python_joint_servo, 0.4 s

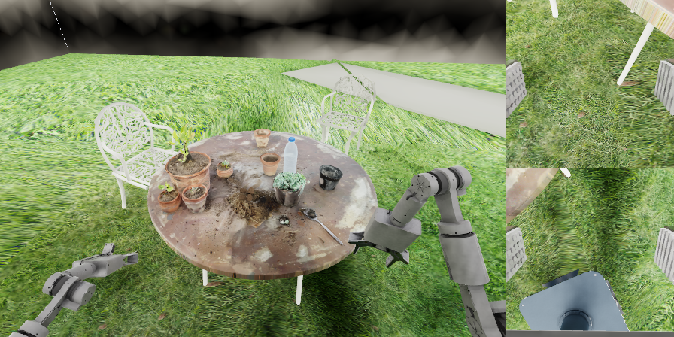R joints -72 86 107 -122 20 128 38, 477 -358 192, 19 -4 -98, -43 -90 -5, 81. L joints 75 104 -95 -78 10 43 -19, 602 449 41, 73 2 -68, 2 -100 -1, 81. Torso joints 154. Base. Head 0 34. Camera 50 -2 797, 83 -2 -56, -2 -100 1
right.servo_j([-1.259, 1.495, 1.859, -2.129, 0.356, 2.232, 0.667])
right.gripper.move(0.081)
left.servo_j([1.302, 1.811, -1.659, -1.362, 0.179, 0.754, -0.330])
left.gripper.move(0.081)
torso.move(0.154)
base.move(0.000, 0.000, 0.000)
head.move(0.000, 0.588)

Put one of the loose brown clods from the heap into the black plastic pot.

base.move(0.019, 0.003, 0.016)
